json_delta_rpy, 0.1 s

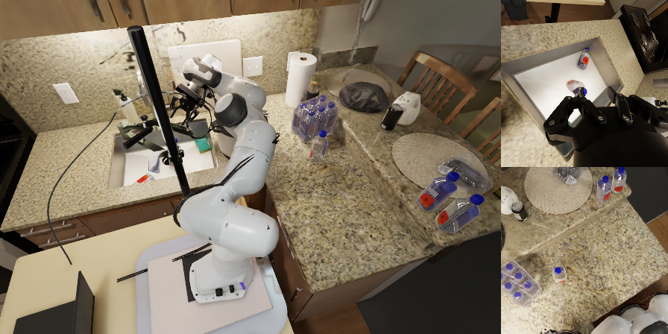R -76 728 43, -65 -14 -74, -68 53 50, 58. Camera -39 -301 827, 20 62 -76, 95 -31 0

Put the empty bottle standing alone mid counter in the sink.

{"arm": {"position": {"x": 3.7, "y": -13.4, "z": 20.0}, "rotation": {"roll": -2.3, "pitch": 0.9, "yaw": 0.4}, "grip": 0.75}}
